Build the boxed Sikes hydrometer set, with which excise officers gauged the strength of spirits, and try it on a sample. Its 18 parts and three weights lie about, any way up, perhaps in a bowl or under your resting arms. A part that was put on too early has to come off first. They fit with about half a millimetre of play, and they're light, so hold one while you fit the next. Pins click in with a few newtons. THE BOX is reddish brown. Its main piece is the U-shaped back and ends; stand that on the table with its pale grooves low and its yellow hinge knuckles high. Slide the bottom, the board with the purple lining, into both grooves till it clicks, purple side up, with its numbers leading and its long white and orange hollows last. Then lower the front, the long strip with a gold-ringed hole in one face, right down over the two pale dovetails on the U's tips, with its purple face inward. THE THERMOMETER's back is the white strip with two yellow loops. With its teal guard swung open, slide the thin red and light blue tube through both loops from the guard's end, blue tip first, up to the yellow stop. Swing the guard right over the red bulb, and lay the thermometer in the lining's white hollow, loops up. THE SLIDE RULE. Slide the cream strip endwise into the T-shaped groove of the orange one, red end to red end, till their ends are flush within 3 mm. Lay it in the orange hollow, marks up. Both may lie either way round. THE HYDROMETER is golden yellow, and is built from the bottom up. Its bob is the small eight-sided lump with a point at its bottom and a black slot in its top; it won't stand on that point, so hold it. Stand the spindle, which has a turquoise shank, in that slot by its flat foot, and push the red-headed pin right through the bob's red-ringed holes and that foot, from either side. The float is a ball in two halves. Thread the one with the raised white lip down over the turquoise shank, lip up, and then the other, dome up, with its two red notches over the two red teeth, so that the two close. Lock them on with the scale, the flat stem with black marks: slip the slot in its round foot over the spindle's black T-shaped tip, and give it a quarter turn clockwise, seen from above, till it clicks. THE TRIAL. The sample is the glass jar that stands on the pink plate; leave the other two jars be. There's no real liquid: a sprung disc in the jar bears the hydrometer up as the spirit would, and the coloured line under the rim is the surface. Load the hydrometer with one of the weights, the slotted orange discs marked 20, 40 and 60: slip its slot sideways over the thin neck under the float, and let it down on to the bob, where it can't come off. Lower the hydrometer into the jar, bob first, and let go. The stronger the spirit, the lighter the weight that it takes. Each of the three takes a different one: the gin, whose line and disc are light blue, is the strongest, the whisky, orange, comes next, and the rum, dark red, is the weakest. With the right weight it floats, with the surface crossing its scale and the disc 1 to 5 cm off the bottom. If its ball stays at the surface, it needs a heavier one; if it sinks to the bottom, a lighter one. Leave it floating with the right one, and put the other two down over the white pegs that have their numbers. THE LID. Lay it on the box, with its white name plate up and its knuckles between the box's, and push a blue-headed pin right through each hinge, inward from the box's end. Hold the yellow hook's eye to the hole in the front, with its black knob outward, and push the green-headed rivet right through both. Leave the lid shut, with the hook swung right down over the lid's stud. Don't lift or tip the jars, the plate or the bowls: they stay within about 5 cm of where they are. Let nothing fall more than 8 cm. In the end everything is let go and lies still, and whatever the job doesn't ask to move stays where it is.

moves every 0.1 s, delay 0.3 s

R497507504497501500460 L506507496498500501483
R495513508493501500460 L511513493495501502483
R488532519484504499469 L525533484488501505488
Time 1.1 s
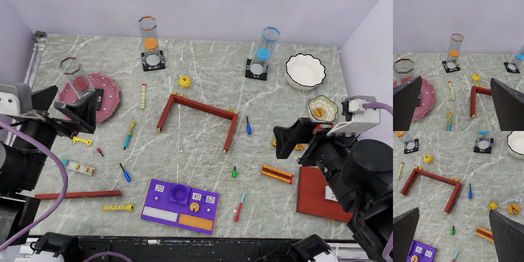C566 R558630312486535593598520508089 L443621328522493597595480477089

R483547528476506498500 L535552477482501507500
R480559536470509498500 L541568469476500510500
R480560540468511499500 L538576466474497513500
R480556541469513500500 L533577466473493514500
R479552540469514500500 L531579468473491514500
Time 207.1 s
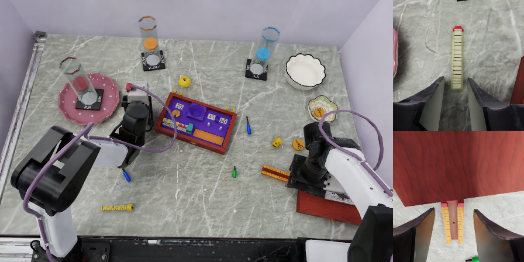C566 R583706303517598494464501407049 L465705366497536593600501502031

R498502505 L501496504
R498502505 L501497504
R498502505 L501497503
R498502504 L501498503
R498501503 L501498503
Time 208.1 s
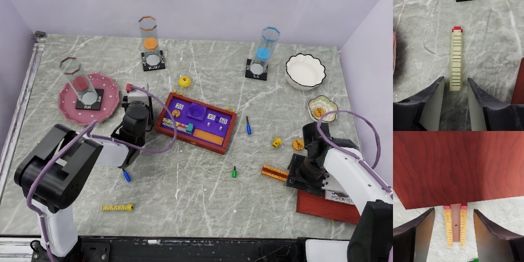C566 R582707304517599495465501406049 L465705367498535594600500503031

hold
hold
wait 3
R500499501500500500465 L501500500500500500469
R500499500500500500465 L500500500500500500469
R500499501500500500475 L500500500500500500480
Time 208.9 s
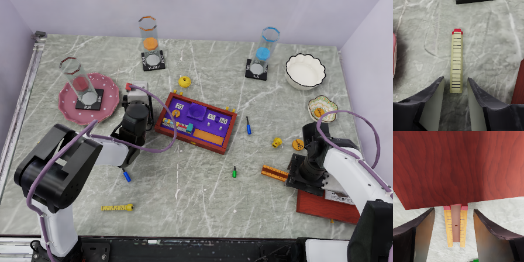C566 R582708304517599495465501406049 L465705367498535594600500503031

R500499501500500500487 L500500500500500500491
R500499500500500500487 L500500500500500500491
R500499500500500500487 L500500500500500500491
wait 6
R500491499 L500491500
R500483499 L500482499
R500466502500497500490 L506463496500503500490
R499452504501493500490 L511445492500505500490
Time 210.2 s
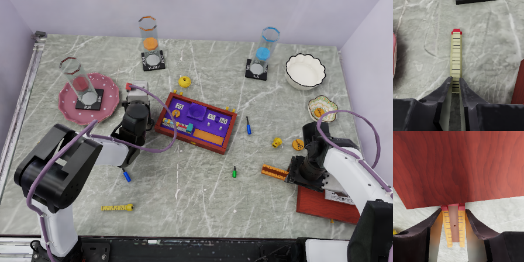C566 R582707304516599495465501406027 L465705367498534594600500503010

R497459515500477501490 L534447476501516500490
R494473522499463501490 L553462460501526500490
R493493524496456501490 L572489441498536502490
R493505524495454501490 L578512429494542505490
R493506520497461502490 L577515428495543506490
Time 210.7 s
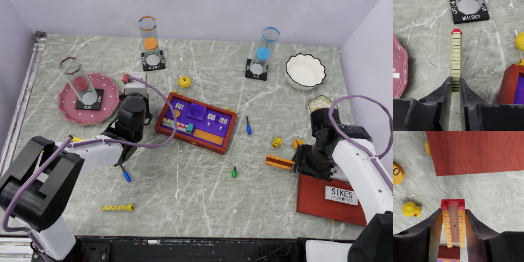C566 R583693312517599502478506403027 L470686365506529596600498495010

R494503519501469502490 L576506431497543504490
R495500517503477502490 L577500430499543503490
R496500515503482501490 L577499429499544502490
R496501512503488501490 L576501427499544502490
R497501510503493500490 L574502427499544503490
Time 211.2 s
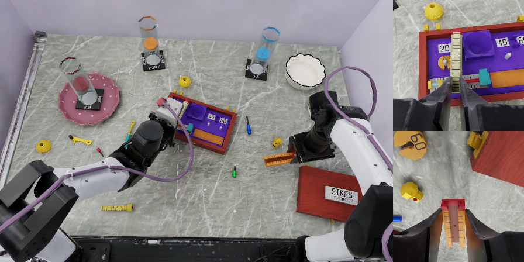C566 R581694317513599502520499402027 L499688341550534580584501446010

R497501508503496500490 L571501431499542502490
R497500508503497500490 L570500436499540502490
R497500508503498500490 L557503455499529502490
R497500508503498500490 L544507470498520503490
R497501507503498500490 L528507485498511503490
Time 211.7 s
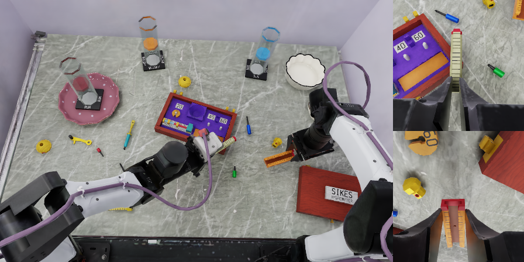C566 R581694319513599503528499404027 L527687316583533545547502412010

R499501505 L518507493498506503490
R500500503 L509506493498504502490
L505506492498504502490
L503506490498504502490
L503506491498503502490
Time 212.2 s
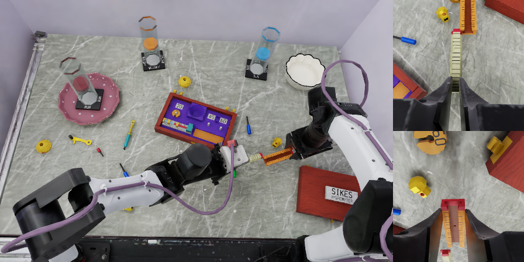C566 R581694321513599506530502405027 L539687311588534532534502406010

L503505491498503502490
L503505491498503502490
L502504492499503501490
L501503495
L500502498
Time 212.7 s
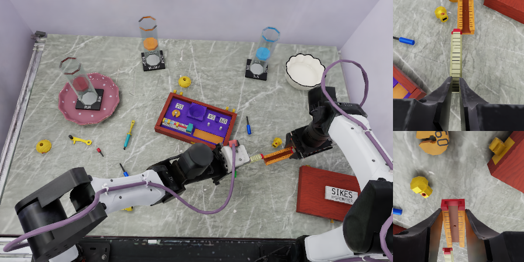C566 R581694321513599506530502405027 L539688310588535531532502405010

hold
hold
hold
hold
L501501498501498500490
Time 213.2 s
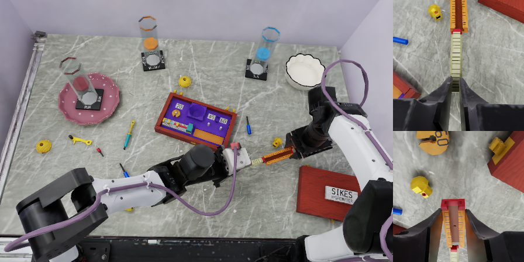C566 R581694321513599506530502405027 L540688308589536529530502405010

L502502495501497500490
L503502495501497500490
L501502498501496500490
L498502503501496499490
L497501505500496499490
L497501504500496499490
L497501504500496499490
L497502503500497499490
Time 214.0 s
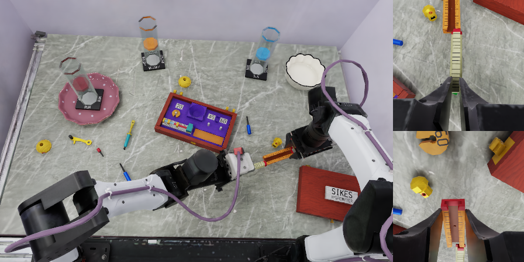C566 R581694321513599506530502405027 L541689306589536529530503405010

L497502502
L498502501
hold
hold
hold
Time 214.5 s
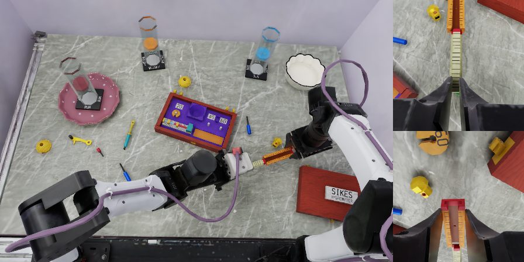C566 R581694321513599506530502405027 L540689307588535532532504405010

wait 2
L501501502
L502501504
L502500504
L503498503
L503494503
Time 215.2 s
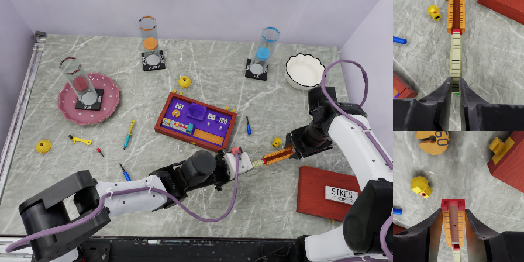C566 R581694321513599506530502405027 L540690307588536532533503406010

L503493503
L506493502
L509493501
L509493501
L510493502
L510492504
L509492504
L509491504
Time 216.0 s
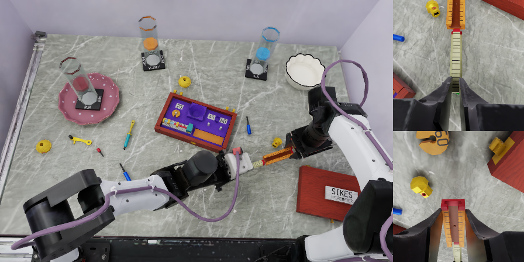C566 R581694321513599506530502405027 L541691307588537531533503406010

R498501500 L507491503
R497501500 L507491503
R497500500 L507491503
R498500500 L507491503
R498500499 L506491503
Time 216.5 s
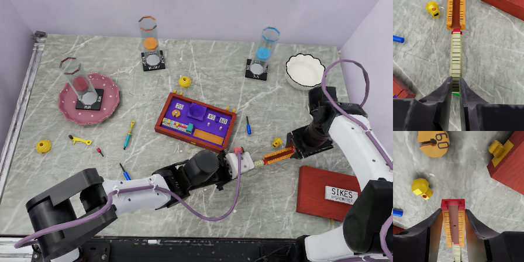C566 R581694321514599507530502405027 L541691307588537531533503406010

R497500499 L505491502
R497500499 L504491502
R497500498 L504491501501500497490
R497500498 L504491501501500497490
R497500498 L504492501501500497490
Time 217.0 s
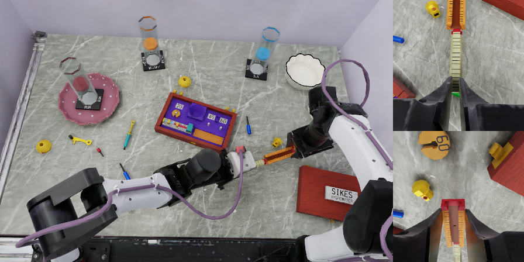C566 R582694322515599507530502405027 L542691308587538531533502406010

R497500498 L504492501502500497490
R497500498 L504492501502500497490
R497500498 L502495501501500498490
R497500498 L501498500500500499490
R497500498 L497503501499500501490
R497500498 L494508502498499503490
R497500498 L493510501498499504490
R497500498 L492512500498499504490
R497500498 L493512499498499504490
R497500498 L493512500498499504490
R497500498 L491508499499499503490
R498500498 L490504499499499501490
R498500498 L490504498
R498500498 L489502498500500501490
R498500498 L489500496500500500490
R498500498 L489500496
R498500498 L489500496
R498500499 L491499497501501499490
L492497498502501498490
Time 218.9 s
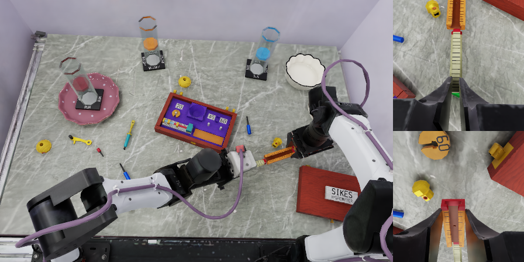C566 R582694321514599507530502405027 L542691308587538531533502406010

L493495499502501497490
L495493500503502496490
L495493500503502496490
L495493500503502496490
L495493500503502496490
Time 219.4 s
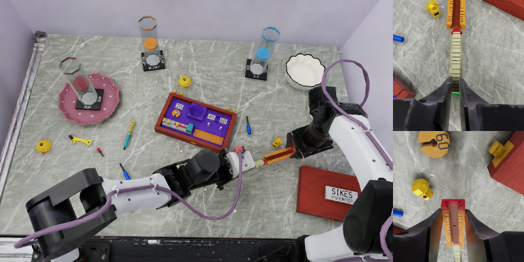C566 R581694321514599507530502405027 L542691308587538531533502406010

L496493500502501497490
L496493499502501497490
L496493500502501497490
L496493500503501497490
L496493500503501497490
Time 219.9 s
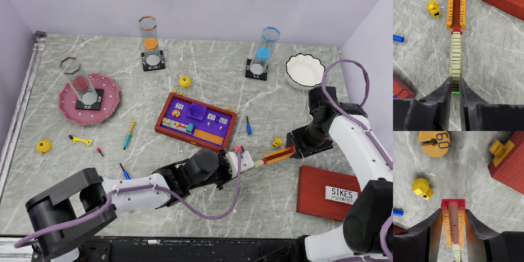C566 R581694321514599507530502405027 L541691308588537531533502406010

L493495499502501498490
L491497498501500499490
L489495498502501498490
L487493498503501497490
L490493498503502497490
R502500500 L495493498502502497490
R504500501 L499493499502502498490
R504500501 L500493499502502498490
R504501501 L502493500502502498490
R504500501 L502493500502502498490
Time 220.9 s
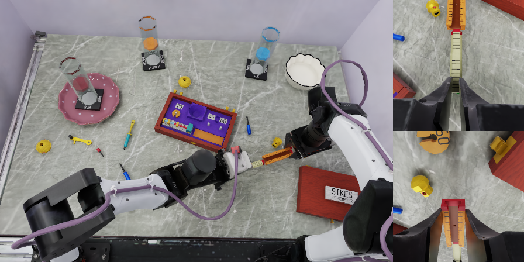C566 R580694321512599506530502405027 L540691307588536531533501405010

R504501501 L502493501502502498490
R504500501 L501493501502502498490
R504501501 L501493501502502498490
R504500501 L502493501502502498490
R504501501 L502493500502502498490
R504501501 L502493500502502498490
R504501501 L502493501502502498490
R504500501 L501493501502502498490
R504501501 L499494501502501498490
R504501501 L497495500
R504500501 L492497498501500499490
R504501501 L488500497500500500490
R504501501 L488500496
R504500501 L489496498501501499490
R504500501 L491494499502501499490
R504501502 L492493500503502499490
R504501502 L495493499502502499490
R504500502 L498493499502502499490
R504500502 L499493499502502499490
R504500502 L500493499502502499490
R504500502 L502493500502502499490
R504500502 L502493500502502499490
R503500502 L501493501502502499490
R502500502 L500493501502501498490
R502500502 L500493501502501498490
R501500502 L500494501502502499490
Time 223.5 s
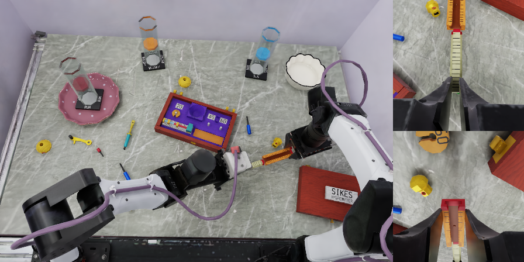C566 R580694321512599506530502405027 L540691307588536530532501405010

R501500502 L500494501502501499490
R501500502 L500494501502501499490
L500494500502502499490
L500494500502502499490
L500495500
L500495500
L500496499
L500496499
L500496499
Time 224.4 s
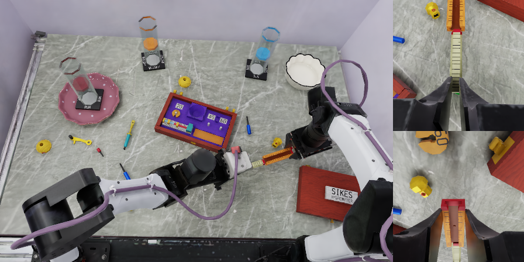C566 R580694321513599506530502405027 L541691307589535530531502405010

L500497499
hold
L499502500
L499504499
L499504500
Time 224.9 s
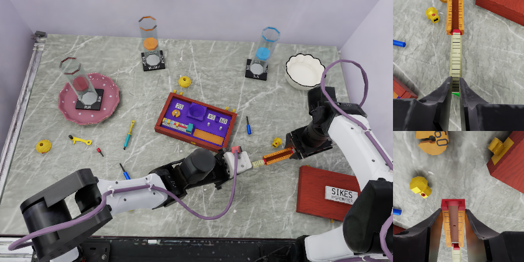C566 R581694321513599506531502405027 L541688307590533529530503405010

L499504500
L499504500
L499504500
L499504500
L499504500
L499504500
L496503499
L493502498
L490502497499499500490
L487502497498498499490
L490503497
L496504497
R502500500 L497511497497499502490
R502500500 L497517497495499504490
R502499500 L498519497495499505490
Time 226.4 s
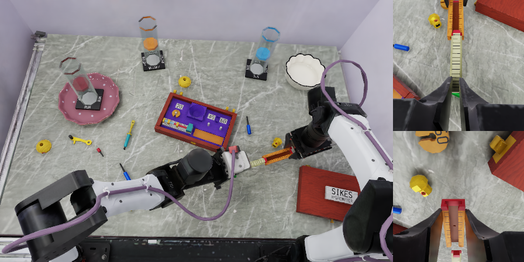C566 R580695321512599506530502405027 L541684308591528530530504405010

R502499500 L498519497495499505490
R502500500 L498519497495499505490
R502500500 L496521498495499505490
R502500500 L495523497495499506490
R502500500 L495522497495499505490
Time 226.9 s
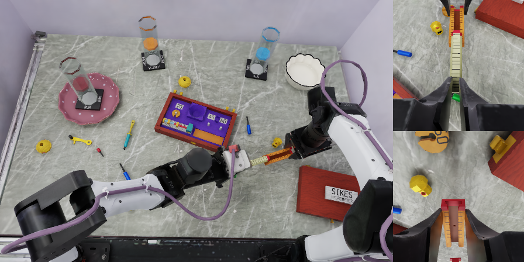C566 R580695321512599506530502405027 L541683308591527530530504405010

R502500500 L495520497495499505490
R502500500 L495516498496499504490
L496511498497499503490
L497507499
L497505499
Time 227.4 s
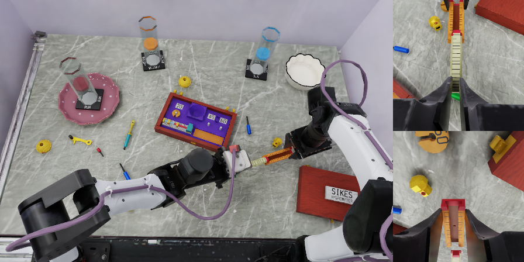C566 R580695321512599506530502405027 L541687308590530530531502405010

L497505500
L497505500
L498504499
L498504499
L498504499
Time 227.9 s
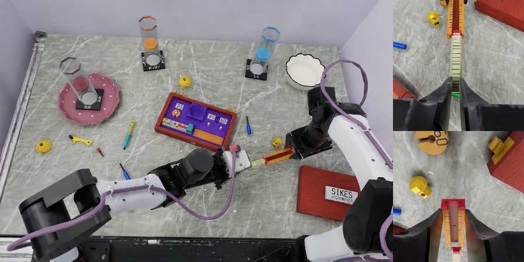C566 R581695321513599506530501405027 L541688307590531530531501405010

L498504500
L498504499
L498504499
L498503499
hold
L503493501
L504491501
L504491502
L503492502
L503492502
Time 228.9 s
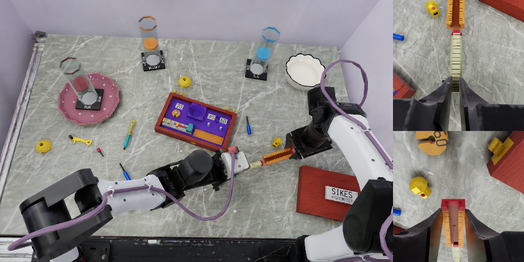C566 R581695321513599506530501405027 L539691307589535530532501405010

L502493504502501498490
L501495506502501497490
L501495505502501497490
L502495504502501497490
L501497503
L501498502
L501499502
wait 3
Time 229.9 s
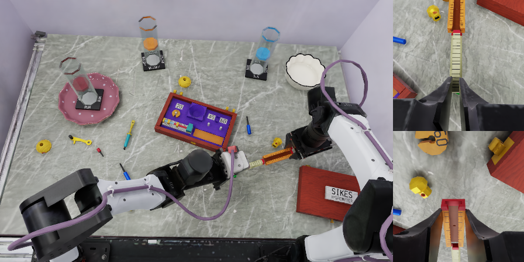C566 R581695321513599506530502405027 L540689307590533530532501405010

hold
hold
hold
hold
hold
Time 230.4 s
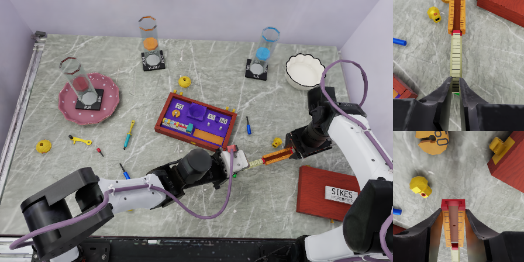C566 R580695321513599506530502405027 L540689308590532530531501405010

L501500501
L502500503
L502500503
L502498502
L502496502
L502495502
L502495502
L502495502
